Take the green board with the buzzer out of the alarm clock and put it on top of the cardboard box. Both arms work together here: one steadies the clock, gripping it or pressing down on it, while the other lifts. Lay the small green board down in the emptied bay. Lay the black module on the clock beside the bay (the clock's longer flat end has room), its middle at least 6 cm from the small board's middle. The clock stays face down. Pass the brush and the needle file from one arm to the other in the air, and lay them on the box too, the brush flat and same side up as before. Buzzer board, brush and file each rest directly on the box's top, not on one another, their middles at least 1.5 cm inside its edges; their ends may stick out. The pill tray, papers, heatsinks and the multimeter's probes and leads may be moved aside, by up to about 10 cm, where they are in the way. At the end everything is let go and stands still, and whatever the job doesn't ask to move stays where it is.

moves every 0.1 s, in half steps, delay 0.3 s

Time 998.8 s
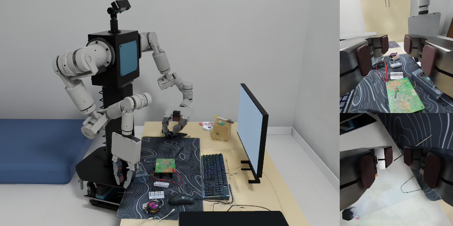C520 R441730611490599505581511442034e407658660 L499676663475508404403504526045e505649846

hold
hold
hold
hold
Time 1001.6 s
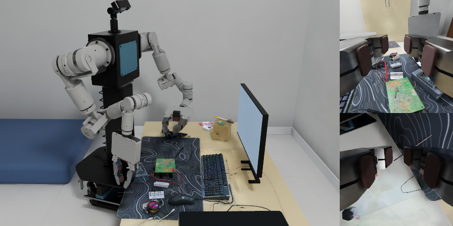C520 R441730611490599505581511442034e407658660 L499676663475508404403504526045e505649846

hold
hold
hold
hold
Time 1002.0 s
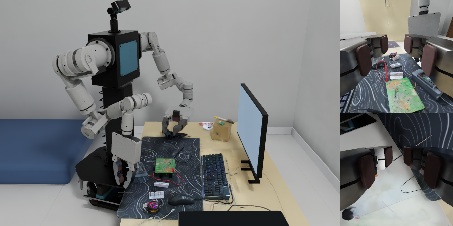C520 R441730611490599505581511442034e407658660 L499676663475508404403504526045e505649846

hold
hold
hold
hold
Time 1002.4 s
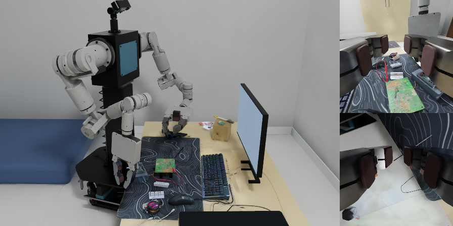C520 R441730611490599505581511442034e407658660 L499676663475508404403504526045e505649846

hold
hold
hold
R501490491486466509500
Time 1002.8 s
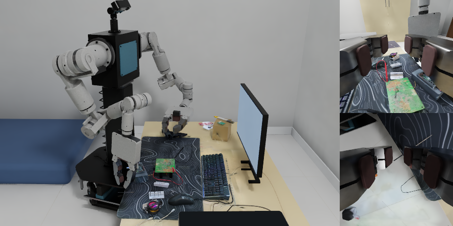C520 R441730611490599505581511442034e407658660 L499676663475508404403504526046e505649846

R503480480471430519500
R506474475467430516500
R506474475468442511500
R503474473469448509500
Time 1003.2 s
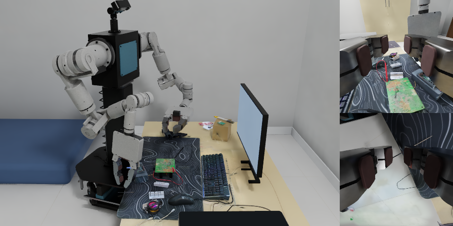C520 R441728610485599496589511456034e404659660 L499676663475508404403504526045e505649846

R502474474469448509500e426522464
R501474472467444509500e419524450
R502472470463440511500
R503472471464438513500
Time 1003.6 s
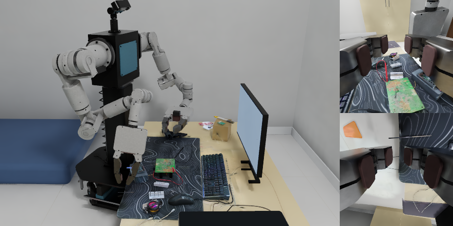C520 R443722604486593466599513495034e392661659 L499676663475508404403504526046e505649846

R501474472467438514500
R498476471464436517500
R497476473460432520500
R497476473461432522500e386476423
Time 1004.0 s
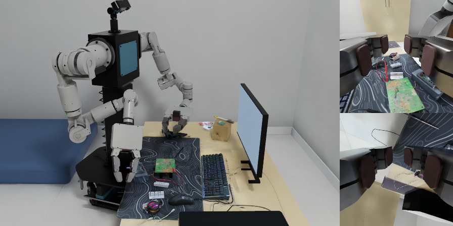C520 R444716598500580440591524533034e374664649 L499676663475508404403504526045e505649846

R496476472461432522500e380462417
R486488484459432529500
R480496492459432534500
R482498496459432534500e401432410
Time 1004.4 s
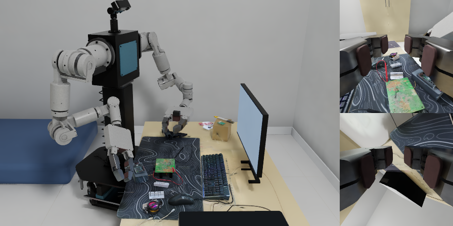C520 R445710592524562425562549561034e353662633 L499676663475508404403504526046e505649846

R483496495459432534500e401416412
R472510505455436535500
R471516514452438534500
R471520521452438534500e453426432
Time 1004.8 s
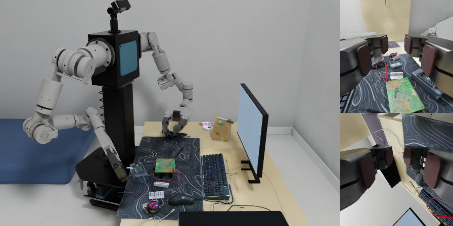C520 R443708591550548428514577562034e333651613 L499676663475508404403504526045e505649846

R474520522452436534500e452418436
R469524519449442530500
R473524520447446523500
R476524523446446521500
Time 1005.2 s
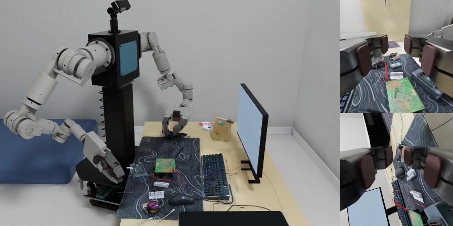C520 R439711595571540442471592528034e322636597 L499676663475508404403504526046e505649846

R476524523446446521500e483456474
R478526522446452515500e481468494
R476532515445458511500
R481532519446458508500
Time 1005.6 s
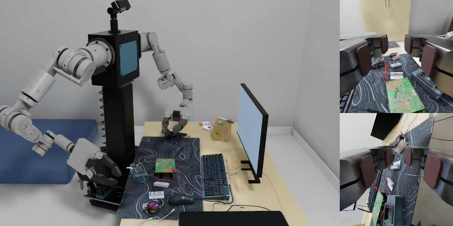C520 R435715600585534459454585475034e319627587 L499676663475508404403504526045e505649846

R484530520448458508500
R488548515431450503500e506514506
R493564511413440501500e516534516
R497558497420452496500
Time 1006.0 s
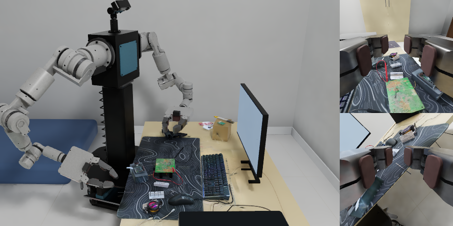C520 R430722605593528476463562431034e319625585 L499676663475508404403504526045e505649846

R503540497437462490500
R508520497468480494500
R504508499494494500500e500504506
Re494498506
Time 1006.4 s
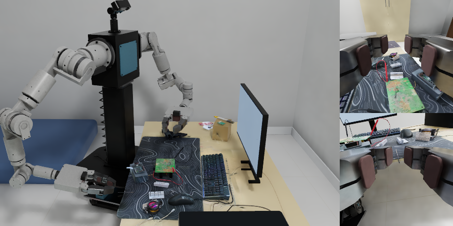C520 R429732607598520499496513401034e322630586 L499676663475508404403504526045e505649846

R501500496
hold
hold
hold
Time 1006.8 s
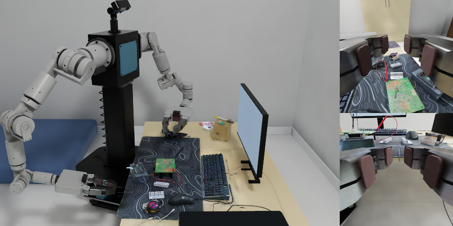C520 R429733608598518504503505400034e324633587 L499676663475508404403504526045e505649846

hold
hold
hold
hold
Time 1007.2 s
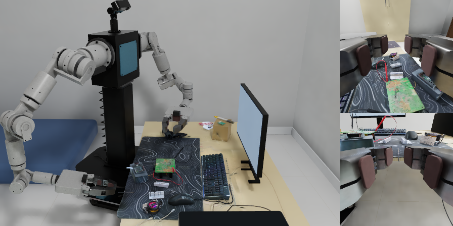C520 R430733608598518503503505400034e324633587 L499676663475508404403504526046e505649846

hold
hold
hold
hold
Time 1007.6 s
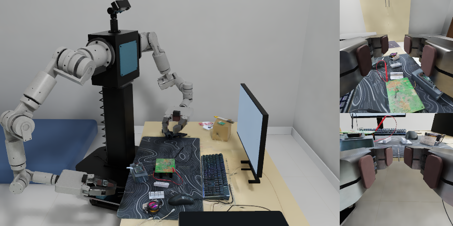C520 R430733608598518504503505400034e324633587 L499676663475508404403504526045e505649846

hold
hold
hold
hold
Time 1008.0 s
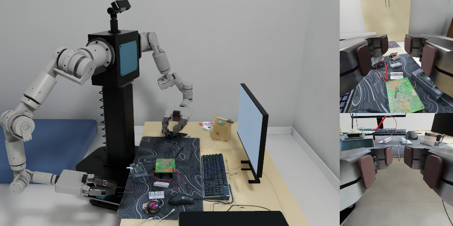C520 R430734608598518504503505400034e324633587 L499676663475508404403504526046e505649846

hold
hold
hold
hold
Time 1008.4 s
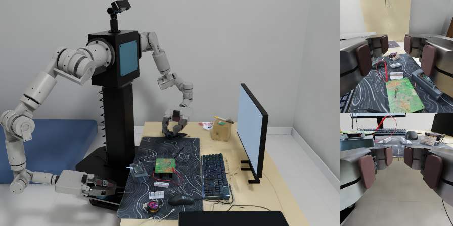C520 R430734608598518504503505400034e324633587 L499676663475508404403504526045e505649846

hold
hold
hold
hold
